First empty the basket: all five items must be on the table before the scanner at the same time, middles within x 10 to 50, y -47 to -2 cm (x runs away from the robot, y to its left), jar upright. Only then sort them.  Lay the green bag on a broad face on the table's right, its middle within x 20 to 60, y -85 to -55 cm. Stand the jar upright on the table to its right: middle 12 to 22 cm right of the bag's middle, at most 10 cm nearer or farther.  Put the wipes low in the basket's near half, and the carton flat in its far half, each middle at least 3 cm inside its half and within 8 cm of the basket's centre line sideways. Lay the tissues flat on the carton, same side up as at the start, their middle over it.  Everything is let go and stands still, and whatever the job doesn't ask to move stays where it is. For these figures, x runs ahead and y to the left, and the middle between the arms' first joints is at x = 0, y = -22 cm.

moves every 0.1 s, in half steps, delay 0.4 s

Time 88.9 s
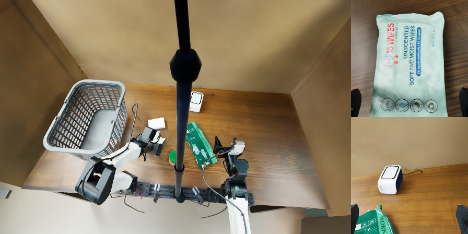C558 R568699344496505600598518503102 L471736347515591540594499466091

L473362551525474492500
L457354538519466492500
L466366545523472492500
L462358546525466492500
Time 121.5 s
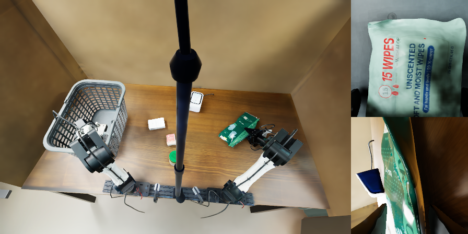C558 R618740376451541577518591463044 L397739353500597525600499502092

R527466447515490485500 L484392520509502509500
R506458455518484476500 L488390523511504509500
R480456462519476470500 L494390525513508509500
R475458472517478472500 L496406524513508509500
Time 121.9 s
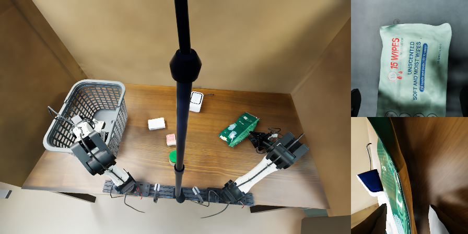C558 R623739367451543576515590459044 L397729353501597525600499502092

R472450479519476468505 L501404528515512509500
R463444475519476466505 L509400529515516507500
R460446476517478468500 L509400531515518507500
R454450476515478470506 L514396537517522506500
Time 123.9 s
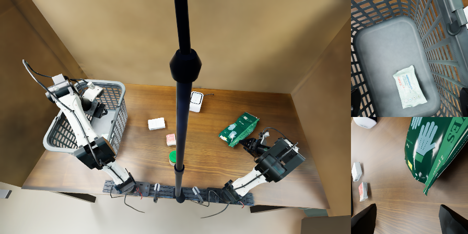C558 R597722345440559555562577484067 L410671369513590543591506459092

R407492477510468475506 L592496521502532502500
R409494476508470477500 L592500521502532502500
R409494476506472477507 L586510522500530502500
R409494476504474478505 L586522522498530502500
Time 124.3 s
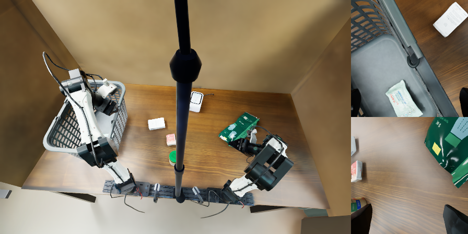C558 R583720343440566545574567500076 L424671373521589540582507442092

R409494474504476478507 L582538522496530500500
R413496476504476478505 L579550523492530501500
R415496476504478478506 L572560521492530501500
R418498478504480478500 L570564519492530501500
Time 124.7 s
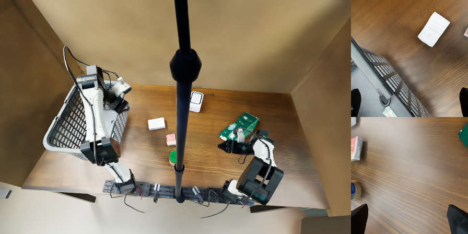C558 R569719340443573537582555519084 L439671377527589538570508429092

R420496480504482480505 L568566516492530501500
R422496479504482480500 L566566516492530501500
R422494481504482480500 L564570516492530499500
R422490485508484477500 L562572516492530499500
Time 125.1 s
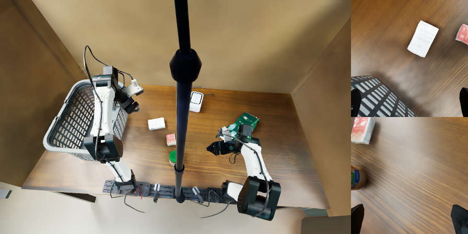C558 R553717338447579530583541537092 L450678381532589532558508419092

R423482493510484479500 L560574514492528497500
R424478499512484481500 L559574512494528497500
R424482499512484481500 L557576511492528497500
R421484495512484481500 L555578509492528499500
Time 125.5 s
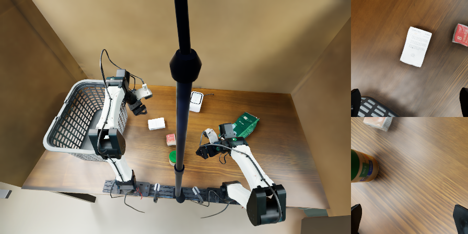C558 R539717334453585522580531552096 L459689384536590524546506411092

R419482496512484481500 L551582509494524499500
R423482495512484483500 L547580506494522499500
R448482499511490489500 L536558499494516499500
R459488496509492489500 L530550497494512499500
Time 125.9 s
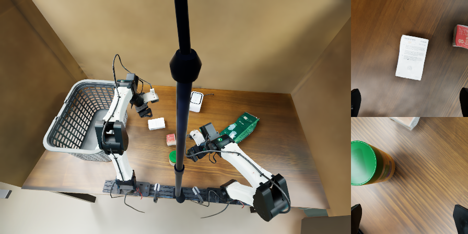C558 R525716332461590518574519565096 L466700387539590517534503406092

R463490493507492489500 L524546498496510496500
R459490490507490491500 L524548496496510496500
R465490491505492493500 L523548492494508499500
R473488495506496497500 L521536492494508499500
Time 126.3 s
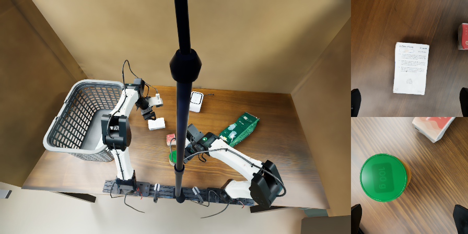C558 R514716330468593517567510573096 L471712389540591512526501403092

R480488496504496498500 L519528492496506498500
R481488494 L518526494496506498500
R479488492504496500500 L517528492496504498500
R479488490504494498500 L517528492496504498500
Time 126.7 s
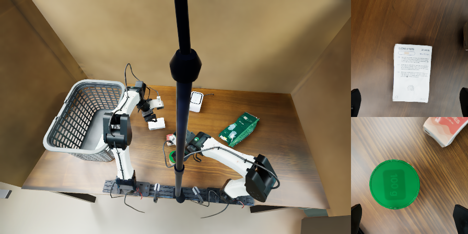C558 R509717329474595516563504577096 L472718390541590511524501403092

R479488490504494498500 L517530492494504499500
R481488492 L517528492494504499500
R485488493 L517522492496504498500
R489488495 L517516492496504498500
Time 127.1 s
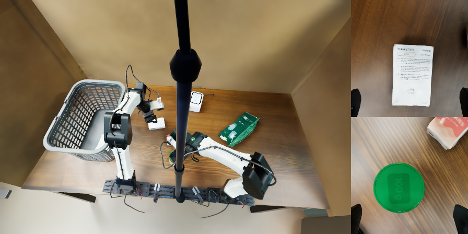C558 R507717328476596516562502579096 L472721390541590511523502403092

R490486497 L517510492496504498500
R489486495 L518510494
R489486495 L518510494
R489486495 L518508494
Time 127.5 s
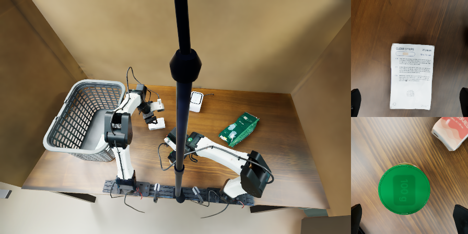C558 R505717328478596516560500580096 L472723390541590511523501403092

R492488497 L514508495
R496490498 L508504497
R498492500
R498492500
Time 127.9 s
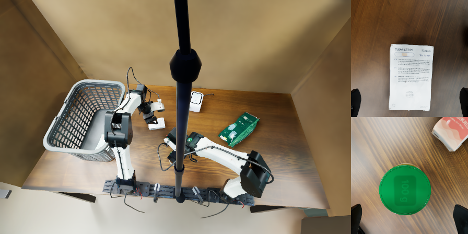C558 R505717327478596516560500580096 L473724390542590510523500403092

R498492500
R498492500
R500494500
hold
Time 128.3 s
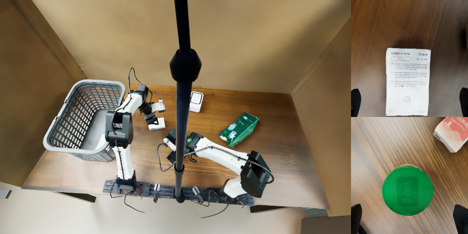C558 R504717327478596516560500580096 L474724389542590509522499402092

hold
hold
hold
R496522502 L500520500
R495542507 L498540500
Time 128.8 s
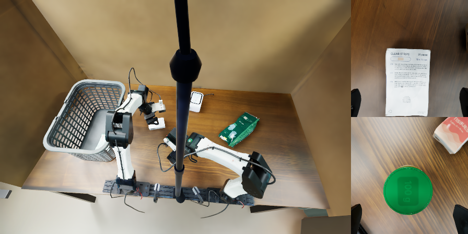C558 R504716327477596517560500580096 L474724389542590509522499402092

R496570504 L498564498
R508596495491500489500 L495574492496502500500
R515598491489500485500 L495564492
R517586488491500487500 L493552493
R519574488491500489500 L493540495
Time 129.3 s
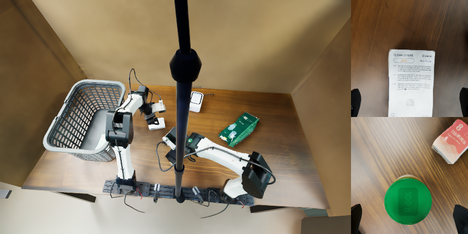C558 R501715329472594521560500580096 L474727390542590510522501402092

R521570486491500489500 L493536495
R523566486491500489500 L493532495
R523562486491500489500 L493528495
R523558486491500489500 L494524497
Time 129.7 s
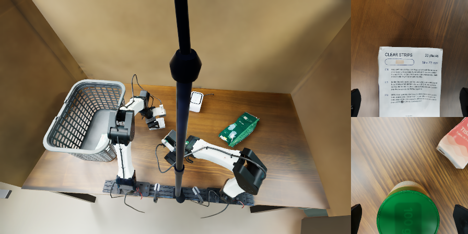C558 R499725330472594520560500580096 L474737390542590509521499402092

R523556486491500489500 L494522497
R523556484493500489500 L494524497
R523552486493500489500 L493520495
R523548484491500489495 L493516495498500500495
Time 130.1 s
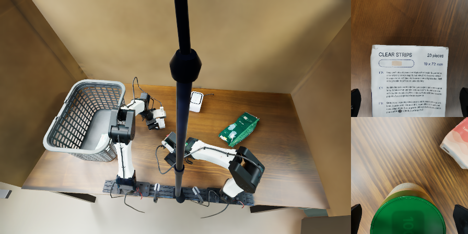C558 R499729330473594520560500580096 L474742390542590508521499402092

R523544484491498489495 L494512497500500502495
R521542484493498491494 L494510497500500500494
R521542486493500491494 L494508497500500500494
R523540484491500489494 L494508497500500500494
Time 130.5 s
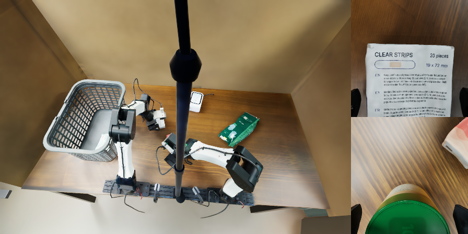C558 R500732330473594520560500580095 L474744389542590508521499402091

R523538484491498489494 L494508497500500500494
R523538484491498489494 L494508497500500500494
R521538484493498491494 L494506497500500500494
R519532486493500493494 L496502498500500500494
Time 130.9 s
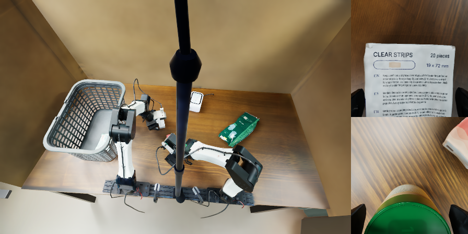C558 R499732330473594520560500580086 L474745390542590508521499402083

R511518493496500496494 L498500500500500500494
R502506498498500498494 L498500502500500500494
R500502500500500500494 L498500502500500500494
R500500500500500500494 L498500502500500500494
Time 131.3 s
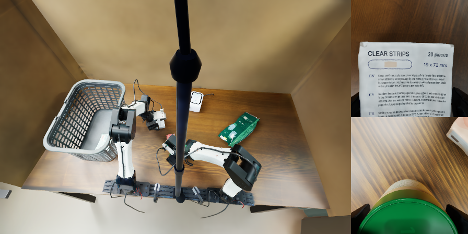C558 R501736329476595518560500580077 L474746389542590508520499402074

R500500500500500500494 L498500502500500500494
R500500500500500500494 L498500502500498500494
R500500500500500500495 L498500502500498500494
R500500500500500500495 L498500502500498500495
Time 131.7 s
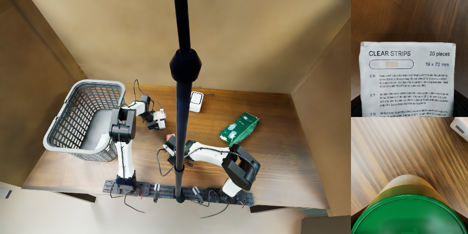C558 R502737328477596517560500580069 L474746389542590508520499402066

R494478505502500502507 L499476512504498500507
R487458509503500506500 L500454524508498499500
R497446512502502504500 L500436526508498499500
R505436516505504506500 L501418528510498499500
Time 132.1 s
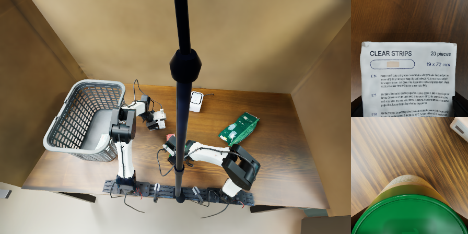C558 R502737328477596517560500580067 L474746389542590508519499402064

R527430526507512509500 L498398522512496499500
R541428534509518513500 L494380521514494499500
R550436535509520511500 L492370525518492498500
R559452527507520507500 L489362529520486500500
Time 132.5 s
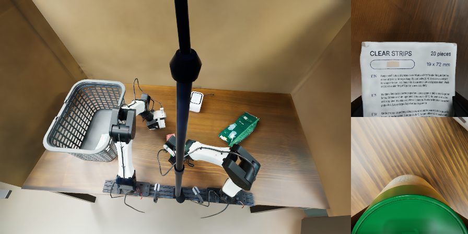C558 R505737327482597514560500580067 L474743389542590506519498402064

R566468520504520504500 L484364522518480500500
R552474515504514504500 L484386518516482500500
R546472516506514503500 L477386516516478500500
R550472515504514504500 L473382511514474503500
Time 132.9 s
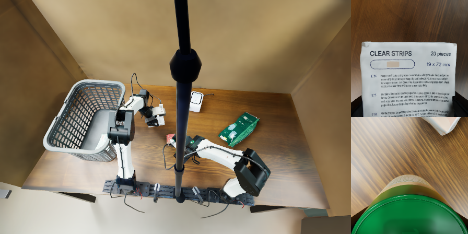C558 R512729331481597518568500573067 L474733389542590506521496402064

R552472515504514504500 L473382509514472503500
R550472517507514505500 L469372511516470502500
R546472516507512505500 L467370507516466502500
R550472515504514504500 L464370505516464504500
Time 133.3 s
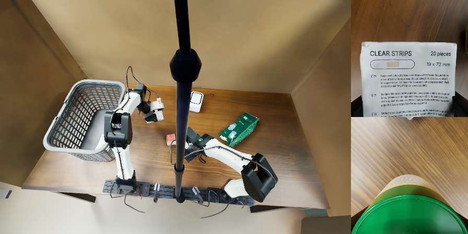C558 R522727333483597519575500566067 L472721389542590510528497404064

R531476509504508504500 L472396505515472505500
R529476511507508505500 L470396503515472505500
R536474515507510505500 L466394497512468503500
R546472518506514503500 L460378498514464503500
